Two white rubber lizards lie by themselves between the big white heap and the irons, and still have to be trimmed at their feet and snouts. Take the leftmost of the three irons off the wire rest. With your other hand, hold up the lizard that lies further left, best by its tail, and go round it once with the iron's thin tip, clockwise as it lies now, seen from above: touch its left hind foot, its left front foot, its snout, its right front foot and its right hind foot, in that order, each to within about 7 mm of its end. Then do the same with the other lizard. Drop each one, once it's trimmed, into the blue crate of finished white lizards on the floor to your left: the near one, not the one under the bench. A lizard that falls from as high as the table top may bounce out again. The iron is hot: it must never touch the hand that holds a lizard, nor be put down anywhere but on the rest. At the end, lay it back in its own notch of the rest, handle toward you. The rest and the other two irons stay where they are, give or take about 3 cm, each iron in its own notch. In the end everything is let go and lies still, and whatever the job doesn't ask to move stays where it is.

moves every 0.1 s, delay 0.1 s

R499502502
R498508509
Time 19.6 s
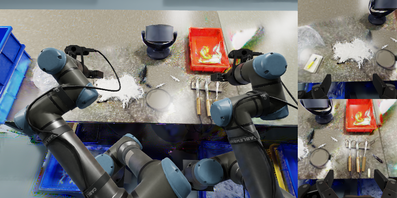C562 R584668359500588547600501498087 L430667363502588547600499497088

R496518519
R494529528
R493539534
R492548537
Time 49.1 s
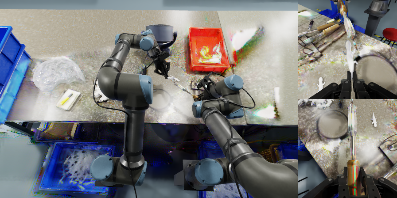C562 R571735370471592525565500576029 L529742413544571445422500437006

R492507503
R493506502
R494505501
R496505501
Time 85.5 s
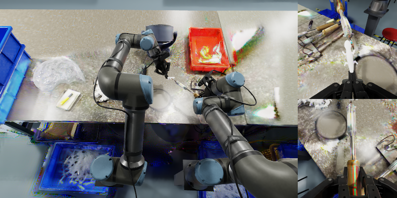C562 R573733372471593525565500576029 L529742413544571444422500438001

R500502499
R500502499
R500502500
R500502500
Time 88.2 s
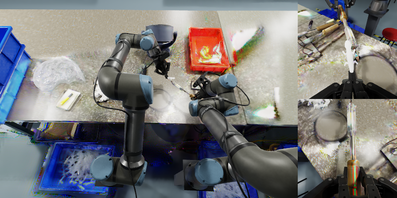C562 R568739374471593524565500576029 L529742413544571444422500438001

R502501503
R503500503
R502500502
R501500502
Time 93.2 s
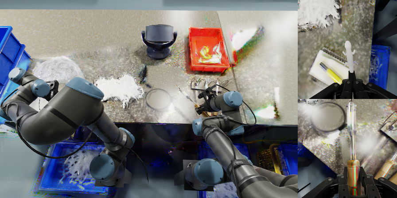C562 R574742357477592531579500561029 L356741362520598504515501401001

L458502396496478511500
L471502407495480509500
L482502419495482508500
L489501435496485506500
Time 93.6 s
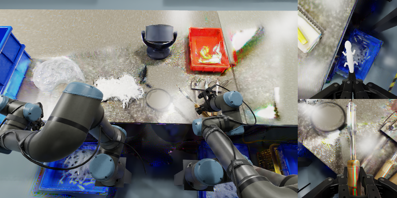C562 R574742357477592531579500561029 L341742325506600503541500409001

L494501452497489505500
L497500471499494503500
L500500487
L500499497
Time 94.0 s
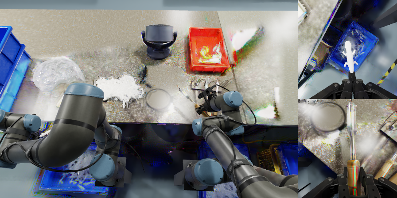C562 R574742357477592531579500561029 L339743309500600500552500415001

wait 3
L498501500
L492505499
L483513498
L473522496500499500500
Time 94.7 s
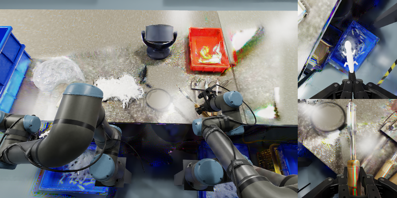C562 R574742357477592531579500561029 L337744309500600500552500415001

L465531494
L459539493500498500500
L455549491500497500500
L453558489500497500500
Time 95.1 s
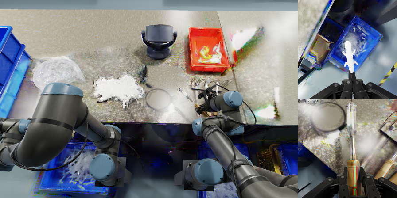C562 R574742357477592531579500561029 L325755307500600500554500416001

L453568486500497500500
L454578484500498500500
L457587483500497500500
L463596481500497499500
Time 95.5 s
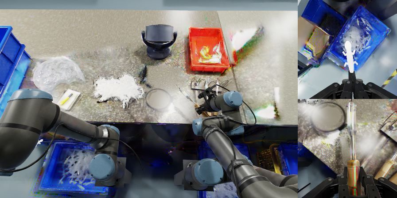C562 R574742357477592531579500561029 L306784301499600500557501418001

L471602480500497499500
L479608479500497499500
L489611480500497500500
L498613480500496500500
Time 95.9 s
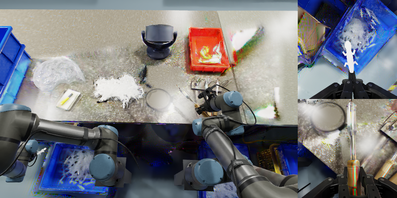C562 R574742357477592531579500561029 L297817295500600500560500420001

L509613481500497500500
L517609482500497500500
L527604485500497500500
L533598487500497499500
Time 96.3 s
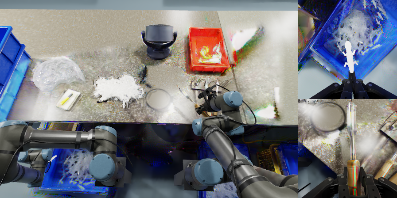C562 R574742357477592531579500561029 L302861288500600500563501422001

L537590489500497499500
L539580491
L540569493500498500500
L538558495
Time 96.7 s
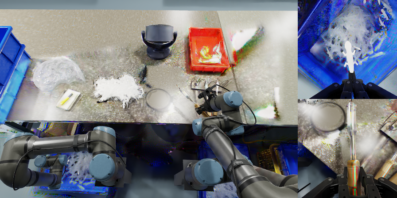C562 R574742357477592531579500561029 L313888285500600500565500424001

L533546497
L525533498500499500500
L516520499
L507509499
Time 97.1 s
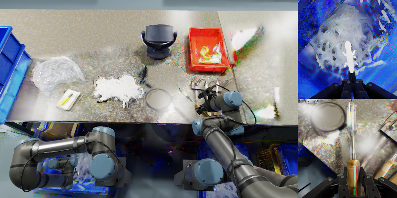C562 R574742357477592531579500561029 L324904284500600500566500425001

L502503499
hold
hold
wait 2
L501500500500500500540
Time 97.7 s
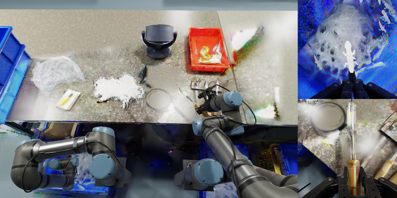C562 R574742357477592531579500561029 L325905284500600500566500425001

L501498500500500500540
L501494500500500500539
L500490500500500500526
L497491500500500500513
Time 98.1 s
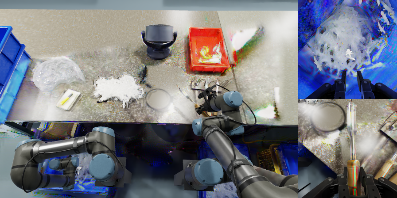C562 R574742357477592531579500561029 L326904284500600500566500425033

L497495500
L498499500
L498498500
L497498500
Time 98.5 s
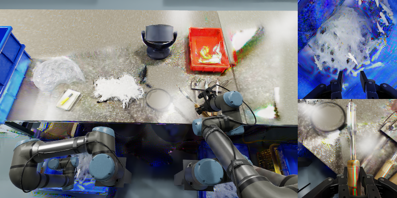C562 R574742357477592531579500561029 L326903284501600500566500425040

L498499500
hold
hold
hold
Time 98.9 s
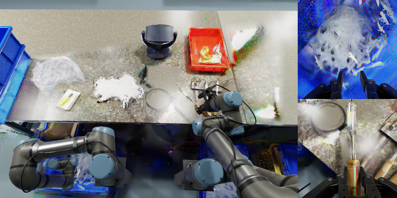C562 R574742357477592531579500561029 L325903284500600500566500425040

R501500503500502500490
R504502511500508500490
R509504522500517499490
R513506531501525499490
R514507538502529499490
R515507540503531501490
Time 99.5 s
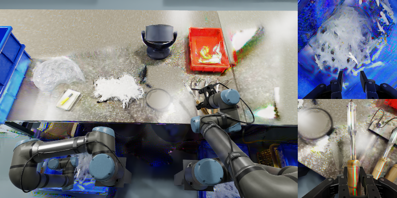C562 R577743365485592536591499542029 L325903284500600500566500425040

R515507540504531501490
R513506535505529502490
R510505528505523502490
R506503517503515502490
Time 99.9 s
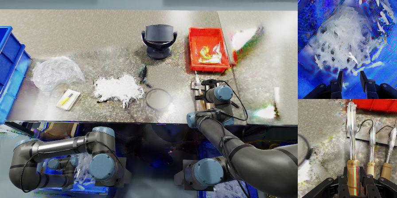C562 R583745379498590544600499506029 L325903284500600500566500425040

R503502508501507501490
R500501502
hold
hold
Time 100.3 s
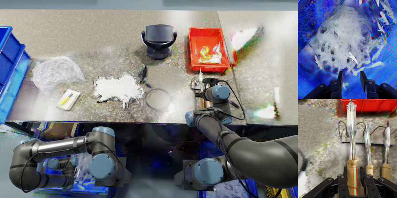C562 R584746382502589545600500496029 L325903284500600500566500425040

hold
R499507501
R499523503
R499543503
R500555501
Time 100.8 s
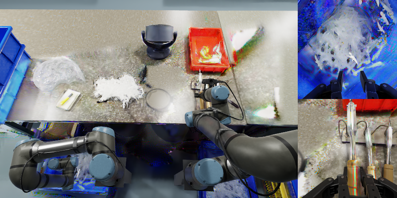C562 R584750383502589546600500496029 L325903284500600500566500425040

R501552497
R501537496
R500518497
R500505499
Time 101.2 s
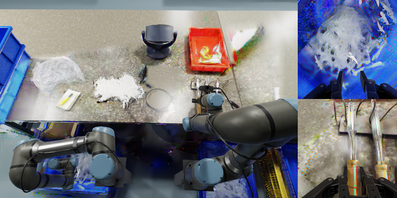C562 R584766382502589545600500496029 L325903284500600500566500425040

hold
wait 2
R500503499
R500506499
R500505499500500500523
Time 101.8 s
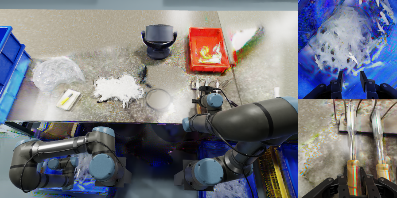C562 R584768382502589545600500496029 L325903284500600500566500425040

R500503500500500500523
R500501500500500500523
R500501500500500500517
hold
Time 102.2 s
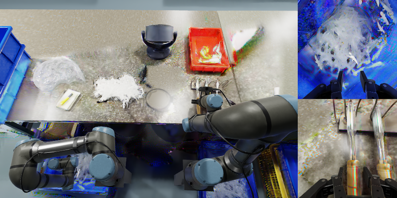C562 R584768382502589546600500496050 L325903284500600500566500425040

hold
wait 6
R500494500 L500494500
R500488500 L500488500
R500488500 L499488500
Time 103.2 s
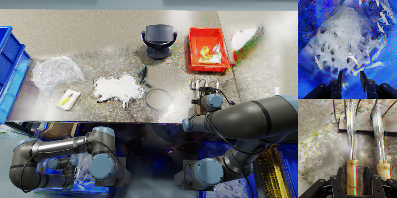C562 R584768382502589545600500496052 L326902284501600500566500425040

R500488501 L497487499
R500487501 L497486500
R500482501 L498481500
R500482501 L497482499
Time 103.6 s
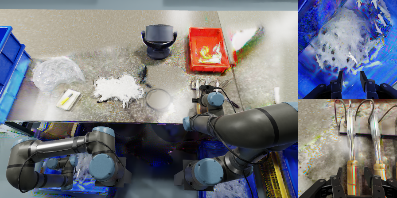C562 R584763382502589545600500496052 L326897284501600500566500425040

R500482501 L498482499
R500482501 L497482499
R500482501 L498481499
R500487501 L497486499
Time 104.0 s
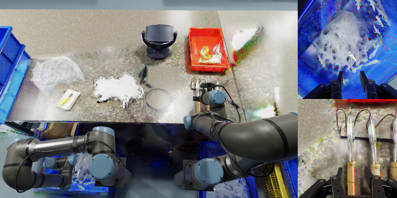C562 R584757382502589545600500496052 L326892284501600500566500425040

R500493501 L498492499
L498498499
L498498499
L498498499
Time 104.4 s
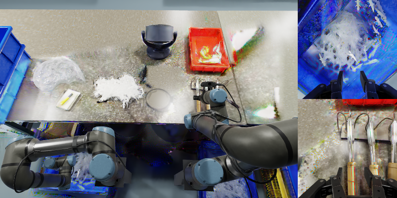C562 R584755382502589545600500496052 L325889284501600500566500425040

L498499499
hold
hold
hold
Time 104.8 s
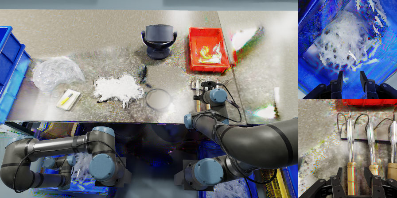C562 R584755382502589545600500496052 L325889284500600500566500425040

hold
hold
hold
hold
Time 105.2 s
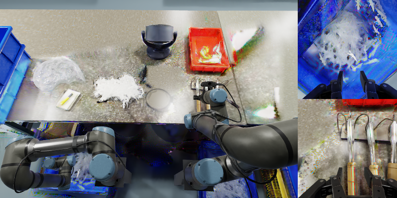C562 R584755382502589545600500496052 L325889284500600500566500425040

hold
hold
hold
hold
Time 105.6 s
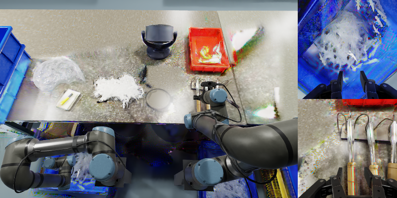C562 R584755382502589545600500496052 L325889284500600500566500425040

done
